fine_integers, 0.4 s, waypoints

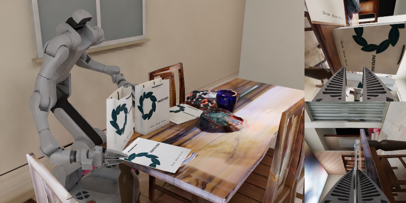R 468 -402 44, 95 32 0, 0 0 -100, 6. L 290 149 118, 70 -67 -24, 18 -17 97, 49. Camera 1080 -1658 845, -33 88 -34, 94 35 0
46798,-40171,4429,-13465,9663,-9734,628,28999,14921,11804,17069,7257,5659,4922

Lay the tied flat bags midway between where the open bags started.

62269,-37521,6499,-14305,10347,-9284,0,29006,14899,11831,17072,7264,5658,5006
